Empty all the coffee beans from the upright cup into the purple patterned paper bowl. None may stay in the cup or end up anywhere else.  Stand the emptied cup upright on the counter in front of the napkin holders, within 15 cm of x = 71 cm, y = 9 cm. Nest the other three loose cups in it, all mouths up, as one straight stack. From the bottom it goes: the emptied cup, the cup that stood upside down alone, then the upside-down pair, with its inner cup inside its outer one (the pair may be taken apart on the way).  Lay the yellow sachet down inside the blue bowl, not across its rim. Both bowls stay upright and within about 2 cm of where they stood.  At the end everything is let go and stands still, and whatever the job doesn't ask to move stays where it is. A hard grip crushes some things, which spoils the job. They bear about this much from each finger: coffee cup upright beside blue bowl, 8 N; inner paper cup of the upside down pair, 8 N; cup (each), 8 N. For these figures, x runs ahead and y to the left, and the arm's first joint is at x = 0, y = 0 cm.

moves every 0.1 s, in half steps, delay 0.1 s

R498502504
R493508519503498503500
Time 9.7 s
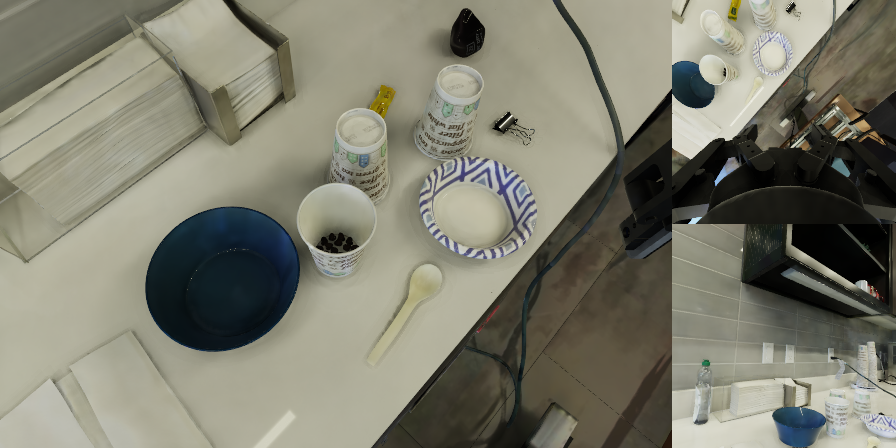C563 R553562275499600497600500497085

R486516542507494508500
R477526568510490512500
R469538593516484515500
R463550616520480517500
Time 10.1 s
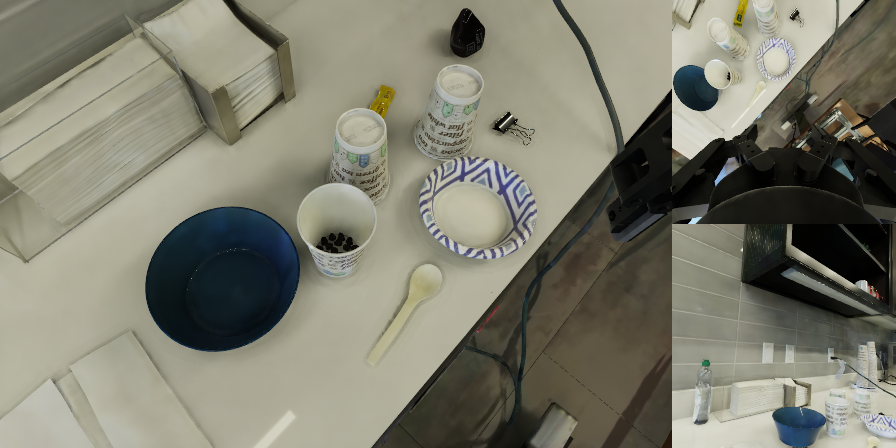C563 R551563281496600500600504500085

R459560639525476520500
R459568654530472522500
R460572667534468524500
R462576673538466523500
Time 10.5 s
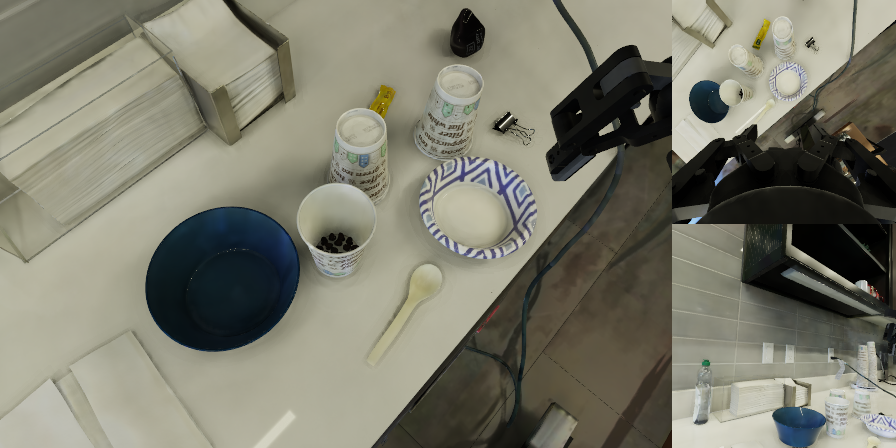C563 R546570298487599511599512511085

R466576675541464523500
R472576670544462520500
R480576663547462518500
R485572653550462515500
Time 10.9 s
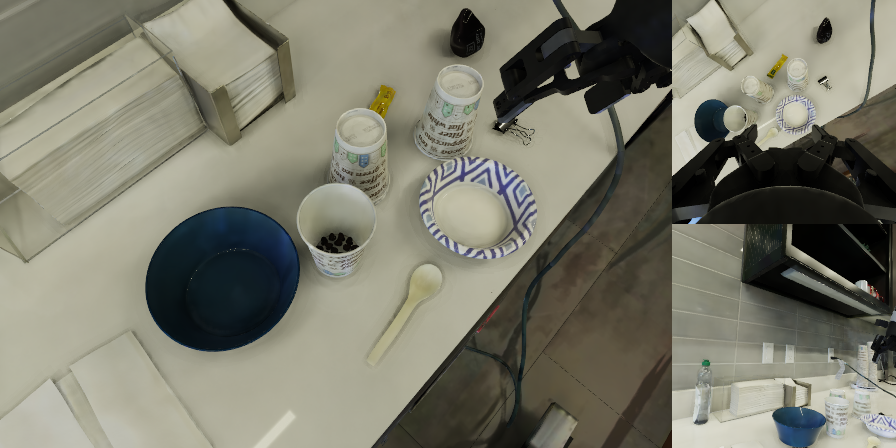C563 R542578319475593526594517529085

R491568640550462512500
R497562625550464509500
R501556608548466506500
R503552592545468503500
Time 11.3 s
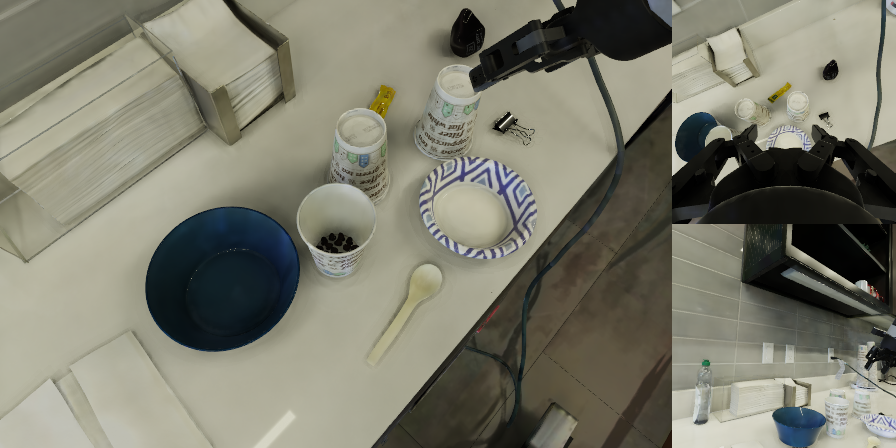C563 R540585336465585540587514547085

R506544574541472502500
R507538560535476501500
R507532544528480499500
R505526530520486499500
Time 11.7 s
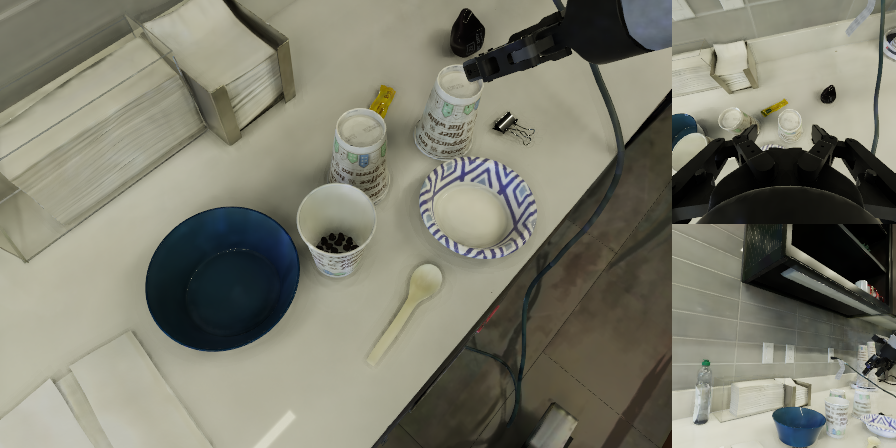C563 R541589346460577550581505558085

R504520517513492499500
R504514507506496500500
R503512503
R502510499
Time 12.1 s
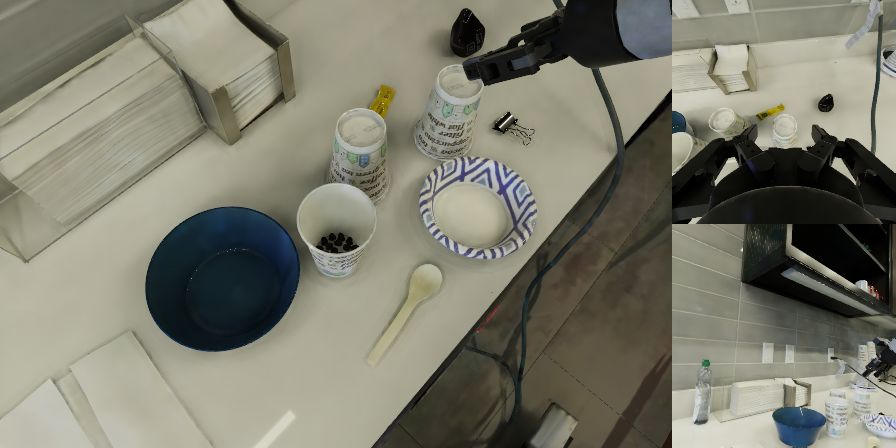C563 R541590348458574553579502561085

R502510499
R500508497
R500506497
hold
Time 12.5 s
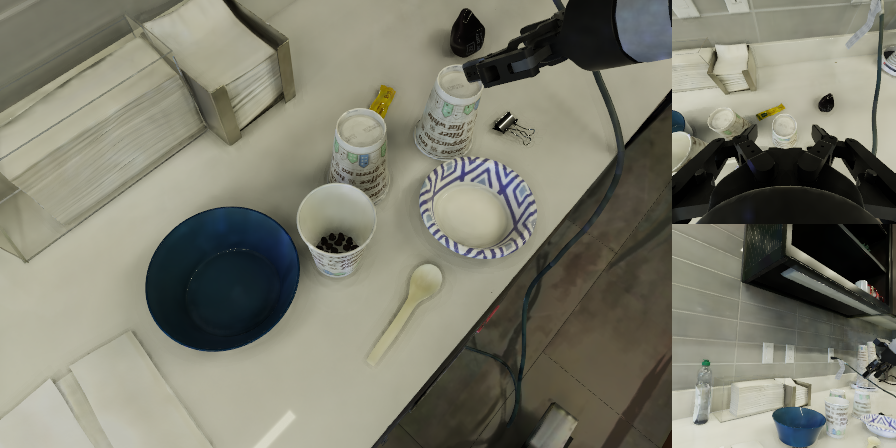C563 R541591348458574553579502561085

hold
hold
hold
hold
R497508505502498499487
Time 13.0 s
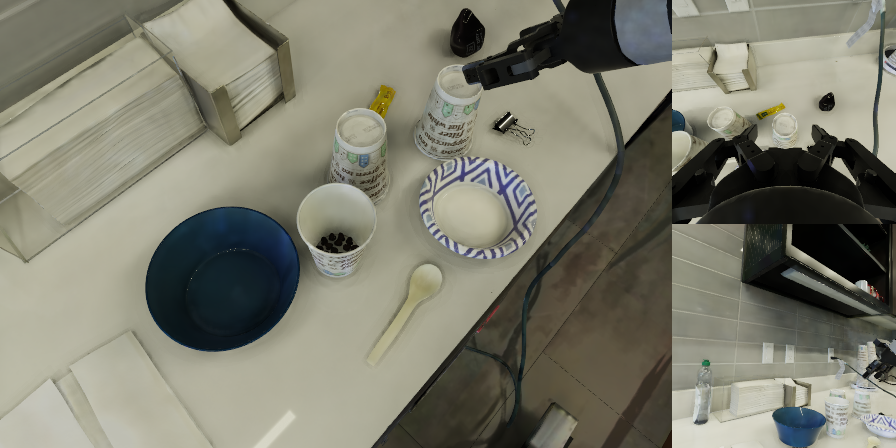C563 R541592348458574552579502561085

R491518511503498500487
R488528516503498500487
R483534517504496502490
R482538519504496502494
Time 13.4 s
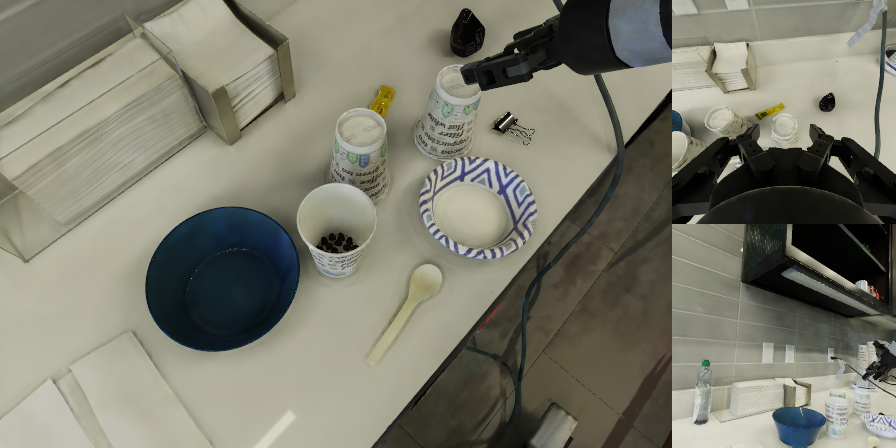C563 R541594349457574553579502561072

R480540520504496502500
R479542518504496502500
R479542518504496502500
R479542518506496500500
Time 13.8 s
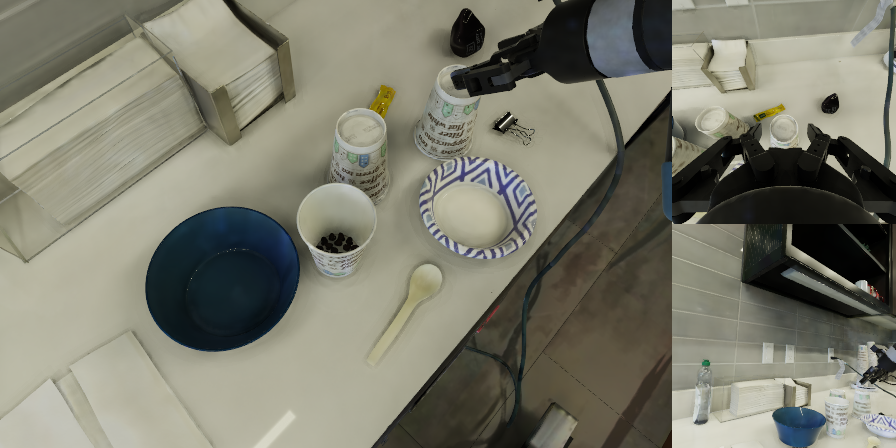C563 R539599352456572553578501563072

R479540518
R479540518
R479538518
R479534518503498500500
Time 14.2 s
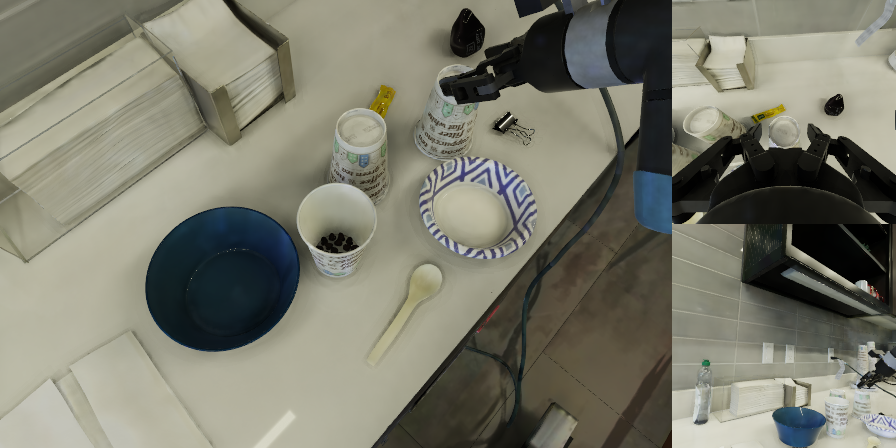C563 R536604354455571554577500563072

R482530519
R485522516
R485520516
R485516516
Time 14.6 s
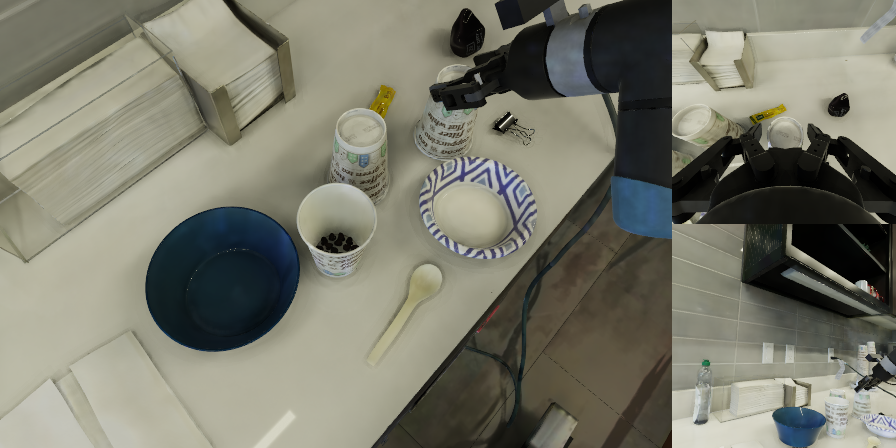C563 R535608356455571554577500564072

R485516516
R486514515
R486512515
R488510513
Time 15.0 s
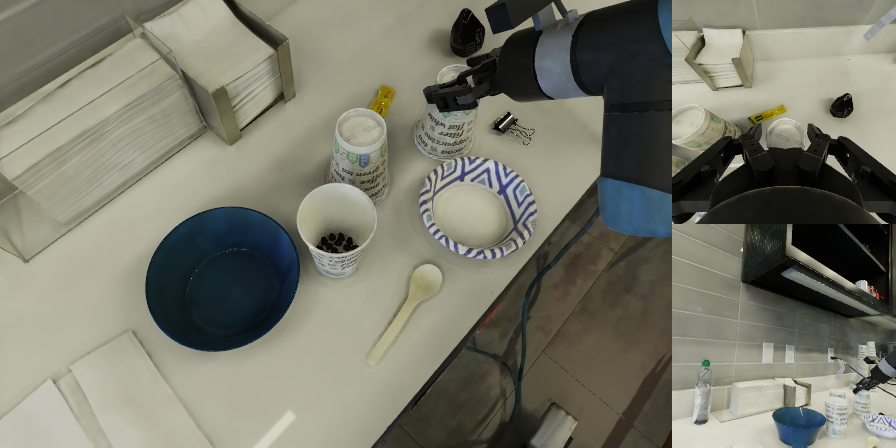C563 R533610357455571554577500564072

R489508512
R491506511
R491506511
R492504509
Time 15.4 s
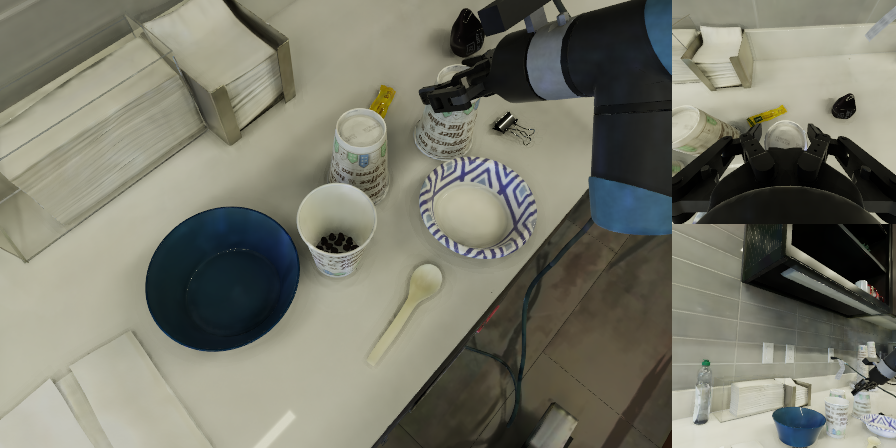C563 R532612358455571554577500564072

R492504509
R492504509
R492504509
R492504509
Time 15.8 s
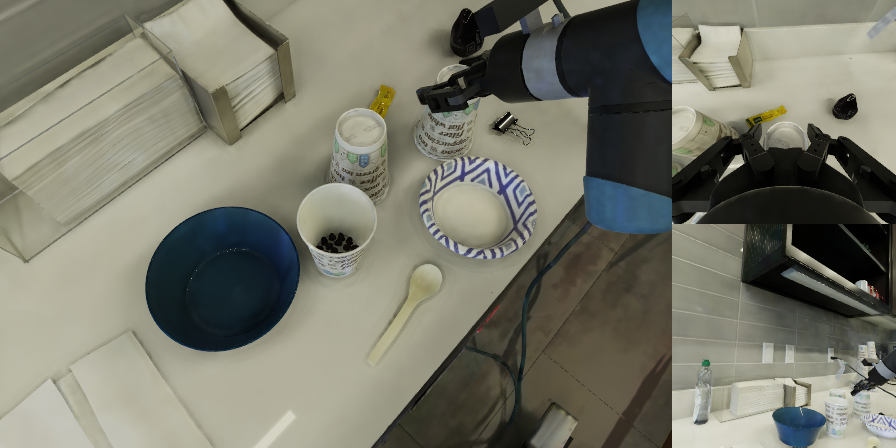C563 R532613359455571554577500564072

R494502508
R492502507
R492502507
R492502507
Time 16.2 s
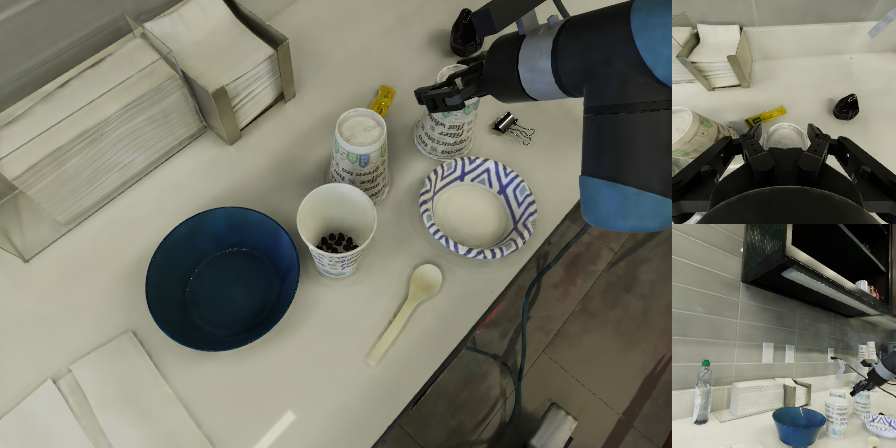C563 R531613360455571554577500564072

R492502507
R494502508
R494502508
R494502508
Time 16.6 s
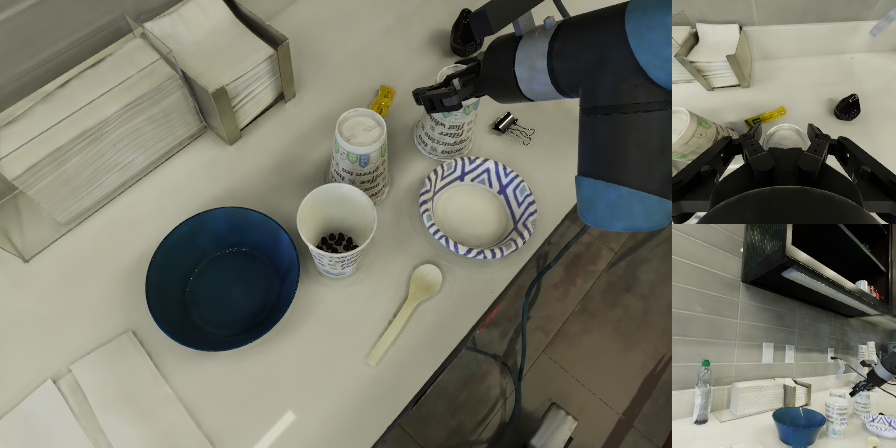C563 R531614360455571554577500564072

R492502507
R494500505
R495498504
R495496504
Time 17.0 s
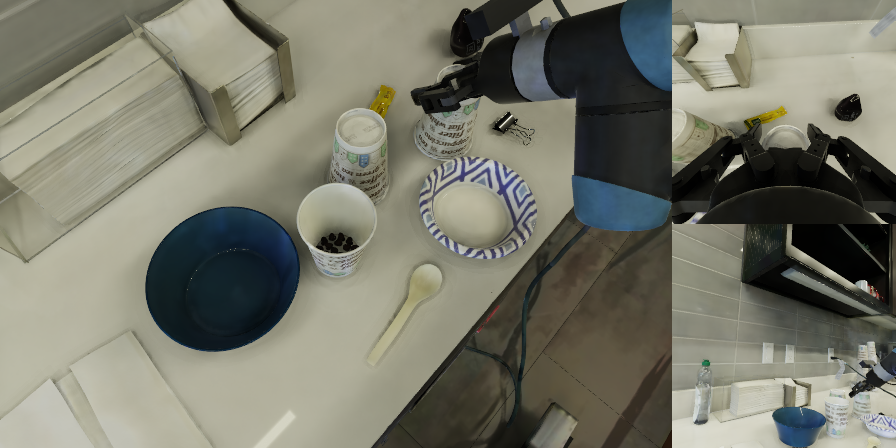C563 R530615360455571554577500564072

R497496503
R497496503
hold
hold
hold
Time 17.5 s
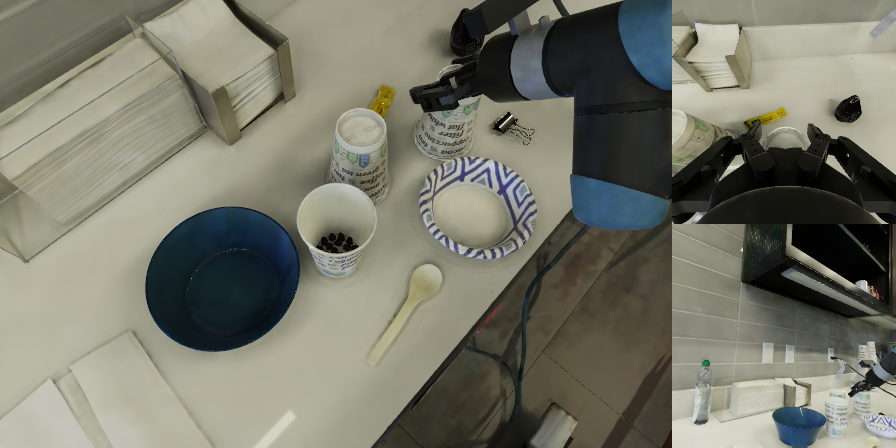C563 R530614361455571554577500564072

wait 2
R500502500500498500481
R500502500500498500481
R500502500500498500481
hold
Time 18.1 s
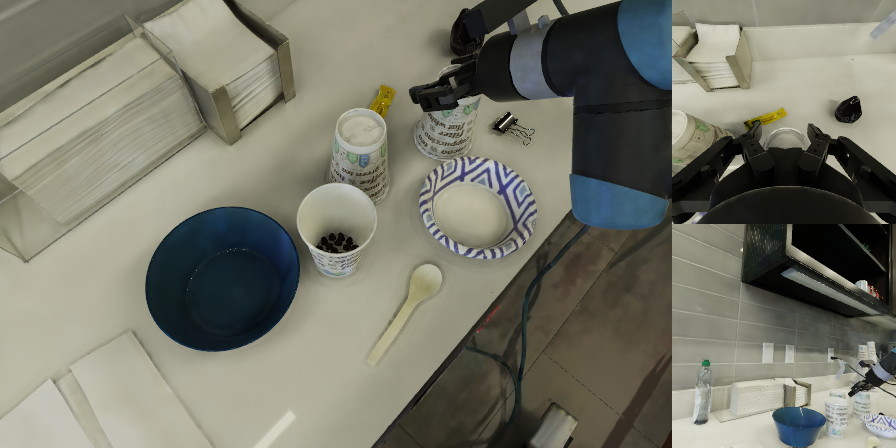C563 R530614361455571554576500564064

R503500500500500500488
hold
hold
hold
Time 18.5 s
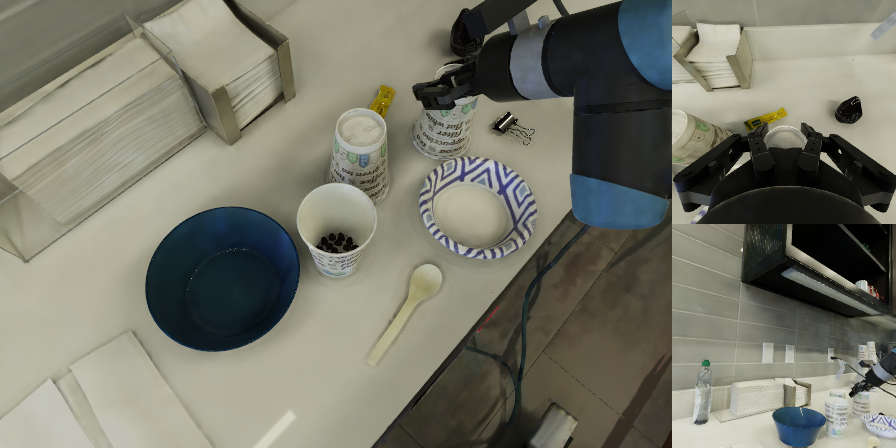C563 R530614361455571554576500564053

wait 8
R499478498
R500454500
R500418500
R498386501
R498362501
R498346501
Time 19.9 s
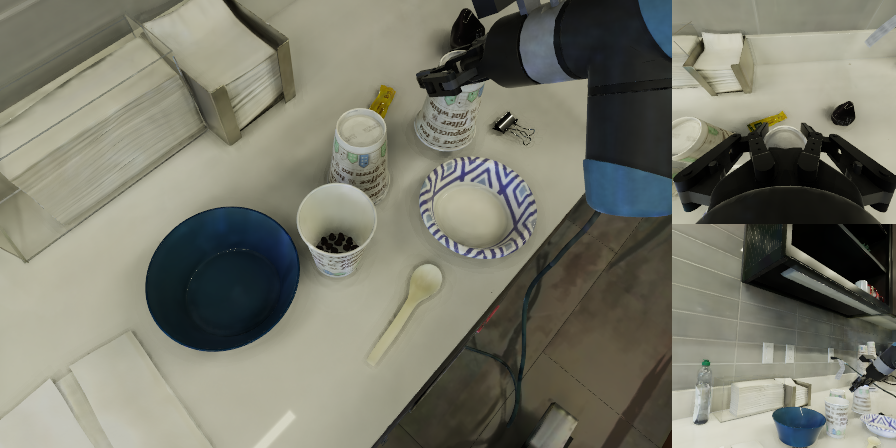C563 R530604361455571554576500564053

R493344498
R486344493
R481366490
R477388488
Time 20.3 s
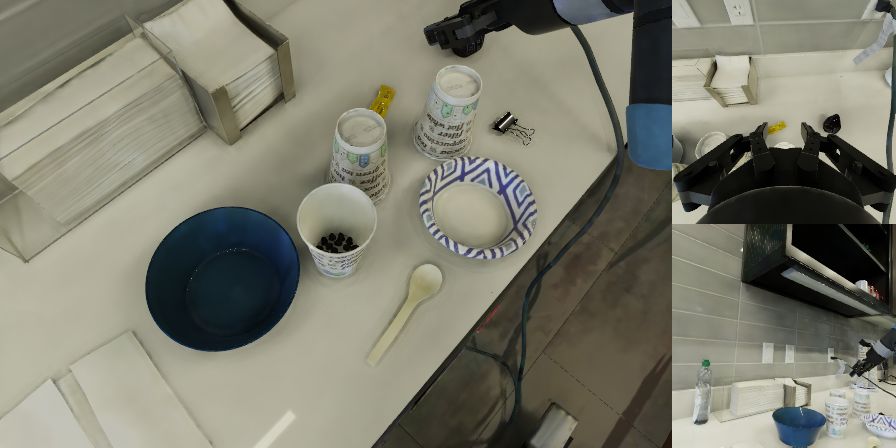C563 R530587360455571554577500564053

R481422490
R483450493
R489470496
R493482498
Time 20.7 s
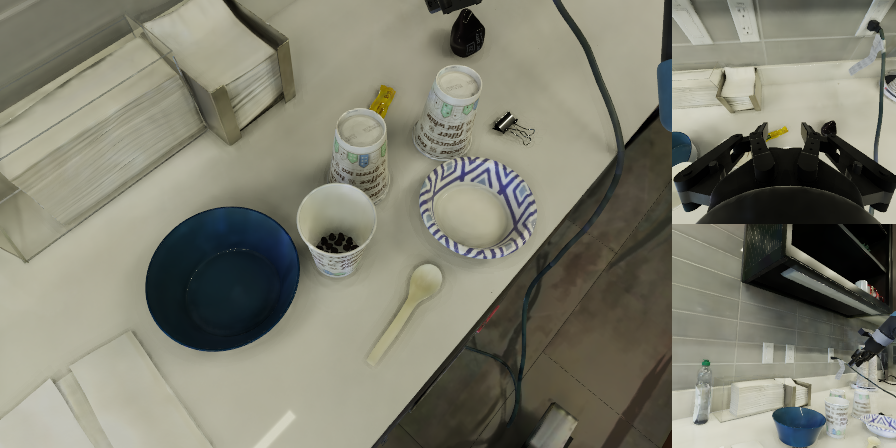C563 R528578359455571554577500564053

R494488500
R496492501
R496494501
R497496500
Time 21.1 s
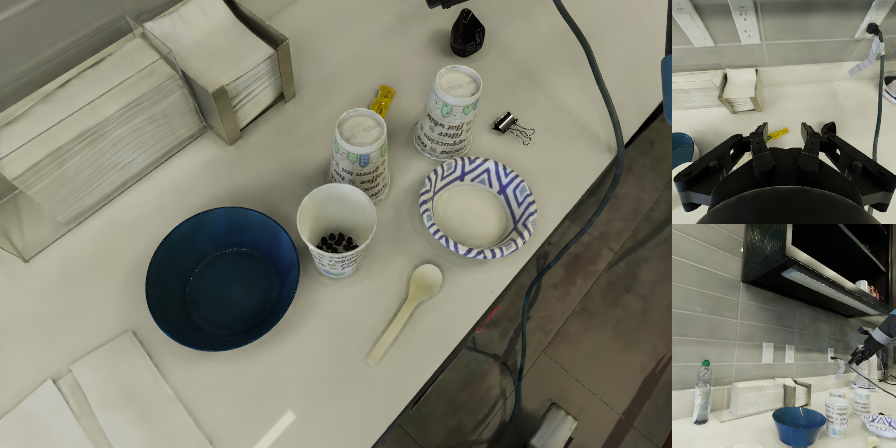C563 R527577359455571554577500564053

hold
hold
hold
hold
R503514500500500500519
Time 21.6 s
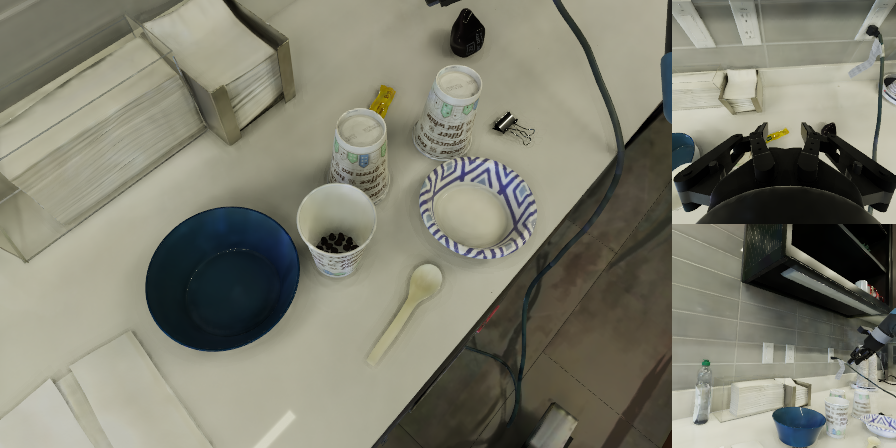C563 R527577359455571554576500565053

R504526502498500501519
R507538502498500501519
R508546501498500501519
R508544501498500501512
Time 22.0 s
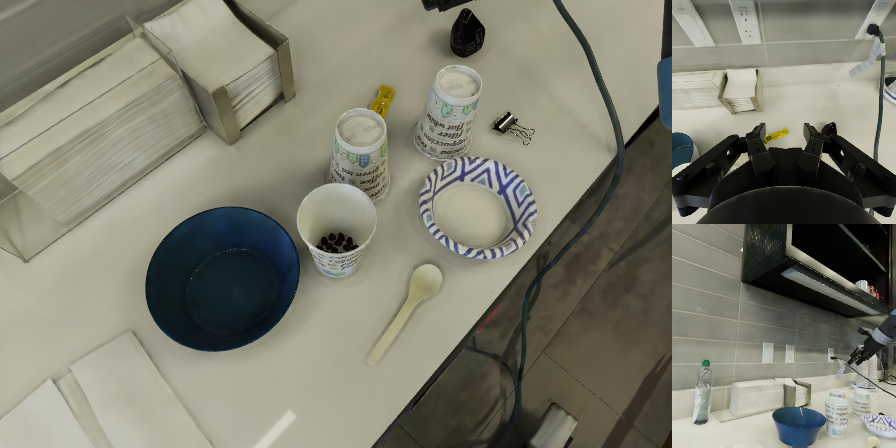C563 R527579359454570554576500565072

R508546501
R510548502
R511552501
R511556501
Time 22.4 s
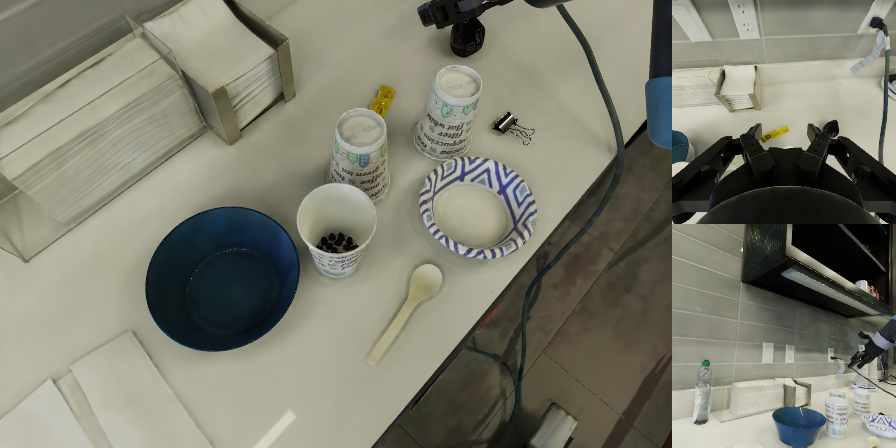C563 R528583359454570554576500565072

R511558501
R511558501
R511558501
R510546499
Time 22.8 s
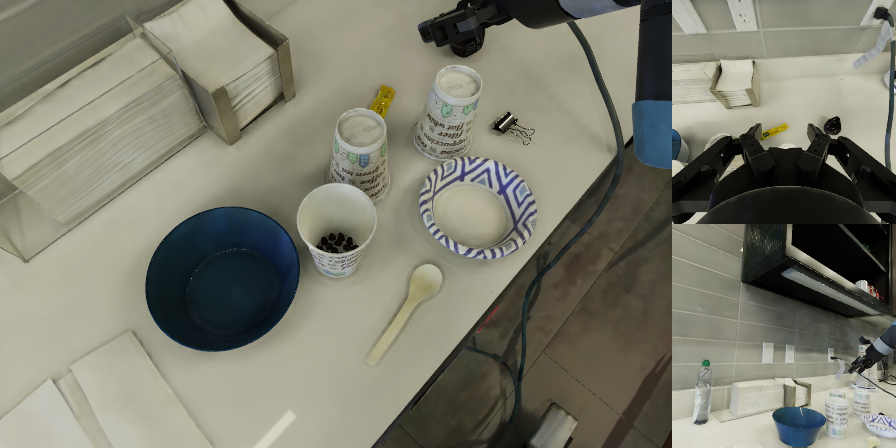C563 R529589359454570554576500565072

R508546501
R508548501
R508552501
R508556501
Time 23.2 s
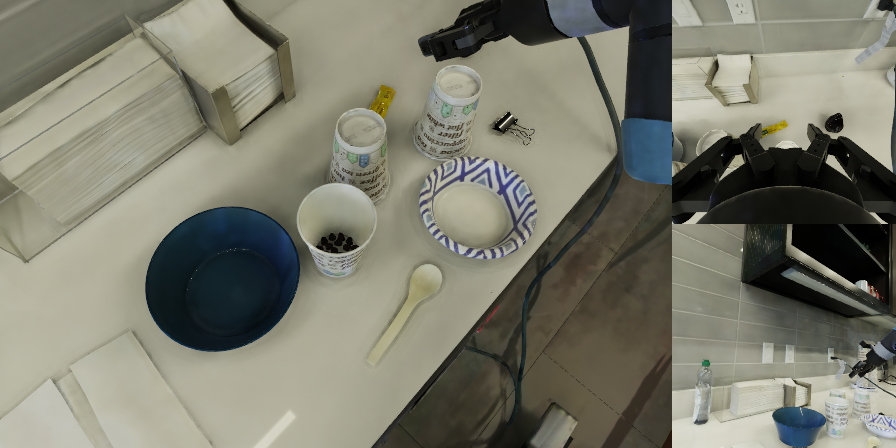C563 R530594359454570554576500565072

R508556501
R508546501
R507546502
R504546502
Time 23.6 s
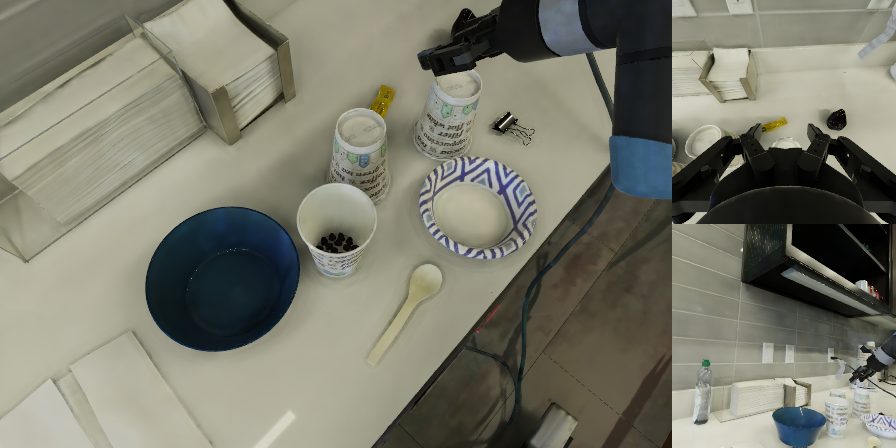C563 R530599359454570554576500565072

R504546502
R503546503
R504538502
R501536502
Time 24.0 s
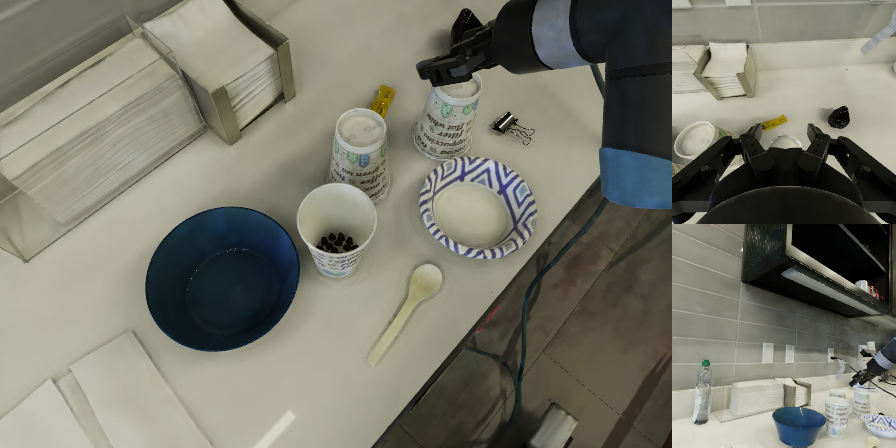C563 R530603360454570554576500565072

R501534502
R501534502
R501534502
R501532502
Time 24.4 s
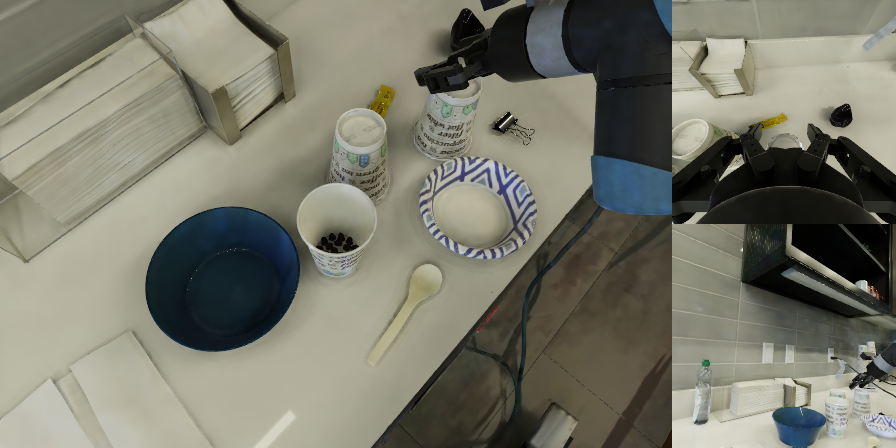C563 R530606360454570554576500565072

R500530500
R500528500
R500524500
R500524500
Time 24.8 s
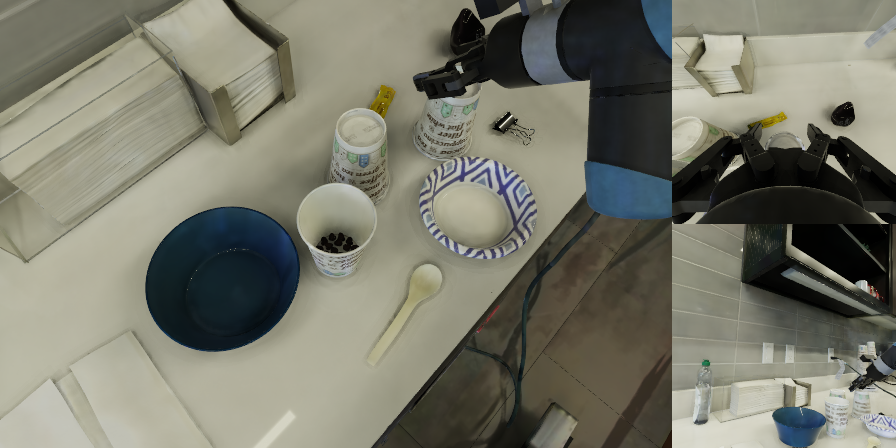C563 R530608361454570554576500565072

R500522500
R499522498
R500520497
R500520497
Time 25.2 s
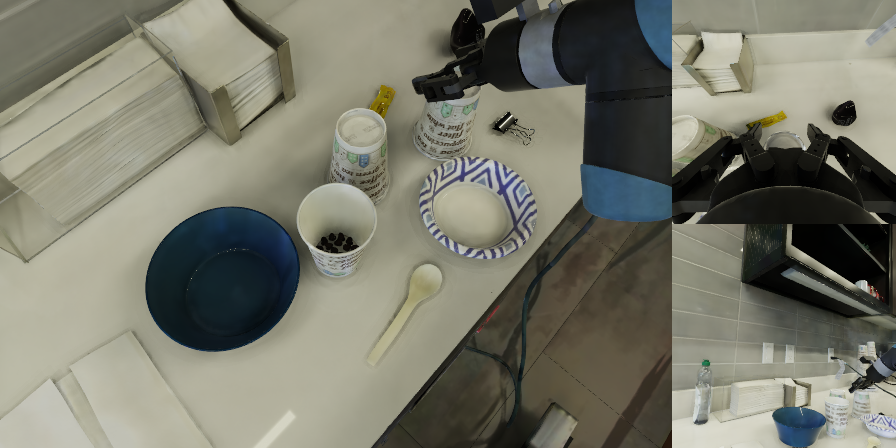C563 R530610361454570554576500565072

R500520497
R500518497
R499518498
R499518498
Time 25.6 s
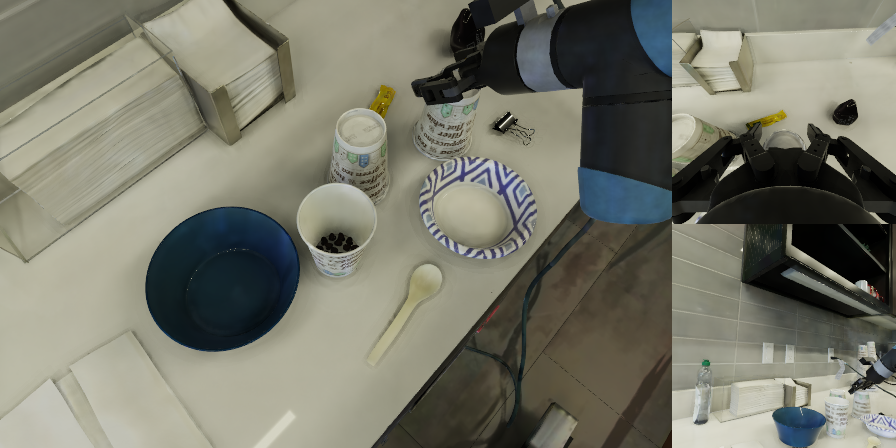C563 R530611361454570554576500565072

R499518498
R499518498
R500518497
R500518497
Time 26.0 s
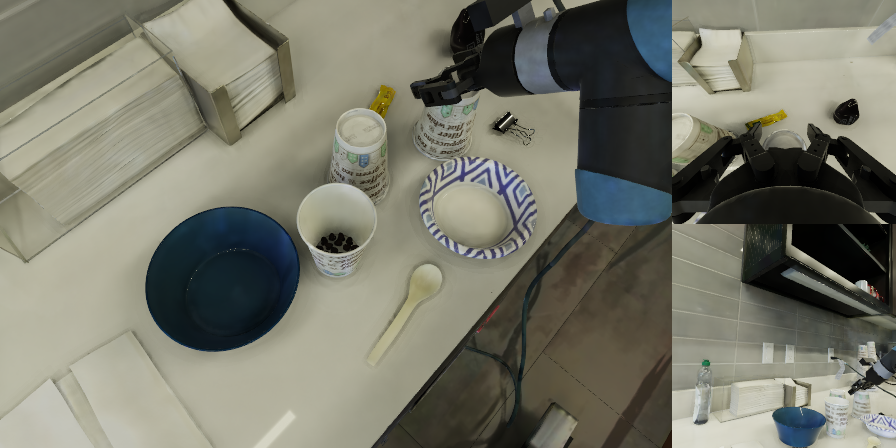C563 R530612361454570554576500565072

R500518497
R500518497
R500516497
R500514497
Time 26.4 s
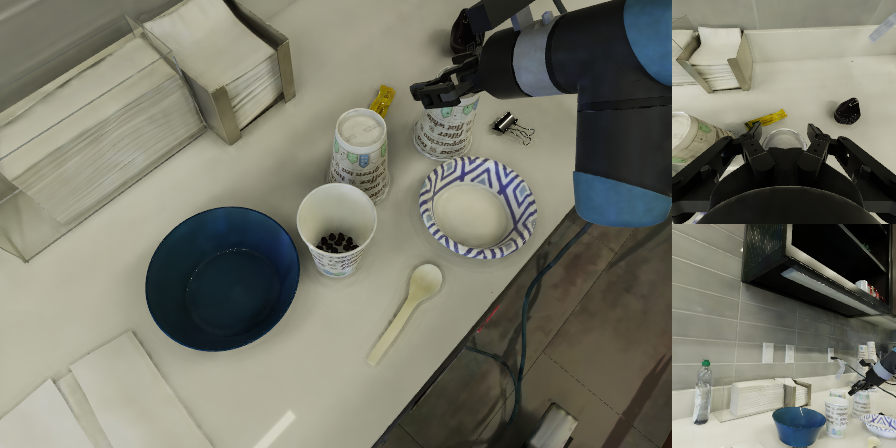C563 R530613361454570554576500565072

R500512497
R500510497
R500510497
R499508498
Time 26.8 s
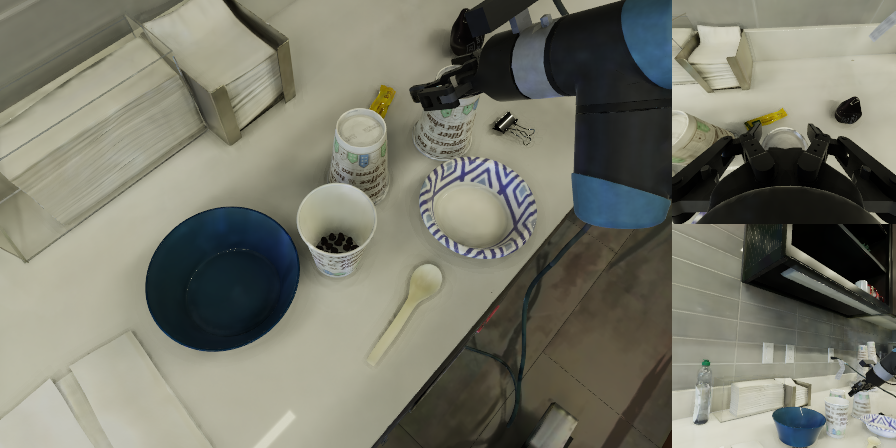C563 R530614361454570554576500565072

R500504500
hold
hold
hold
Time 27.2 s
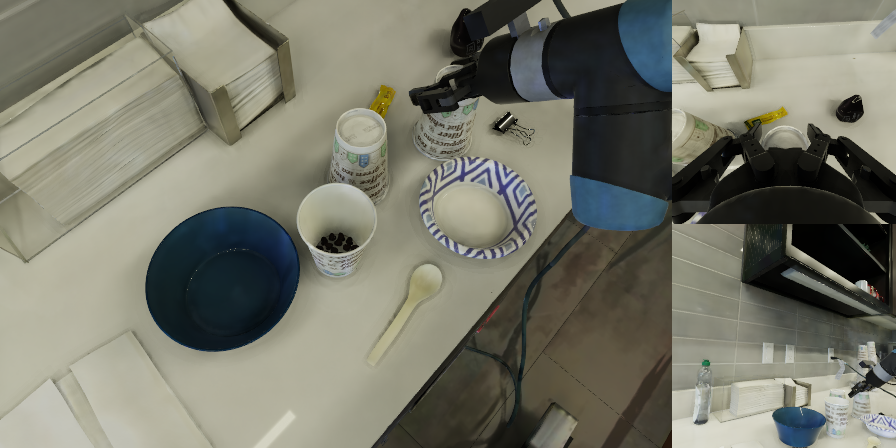C563 R530615361454571554576500565072

hold
R500498500500500500481
R500498500500500500481
R500498500500500500481
hold
